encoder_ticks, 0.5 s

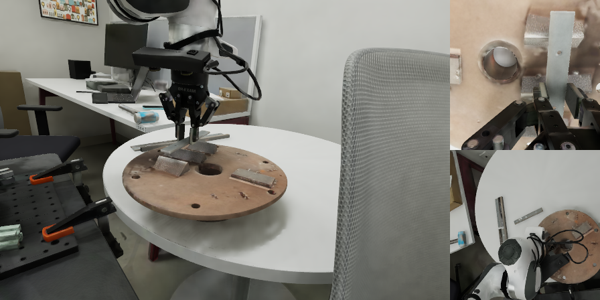R joints -15 -3 10 -156 1 153 -40, 397 -34 132, -2 1 -100, -55 83 2, 22. Camera 150 -499 298, 57 75 -34, 81 -58 9
1882,2010,2156,273,2064,3783,1595,22

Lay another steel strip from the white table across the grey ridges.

1881,2005,2156,272,2060,3789,1590,0
